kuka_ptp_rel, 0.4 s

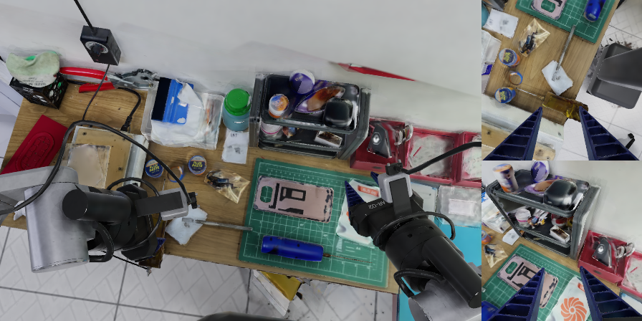R joints 4 -41 3 -139 -39 59 -84, 385 -186 155, 73 39 -57, 46 -89 -3, 51. L joints -40 83 -41 -142 75 67 87, 259 169 144, 14 -32 -94, -93 -37 -1, 53. Camera 168 9 961, 27 3 -96, 13 -99 0

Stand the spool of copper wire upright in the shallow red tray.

R: PTP_REL {A1 -0.02, A2 2.50, A3 3.39, A4 2.10, A5 2.35, A6 -5.02, A7 -2.90}
R: GRIP(48.9)
L: PTP_REL {A1 6.48, A2 6.04, A3 4.56, A4 -0.13, A5 2.46, A6 -5.01, A7 2.48}
L: GRIP(53.3)
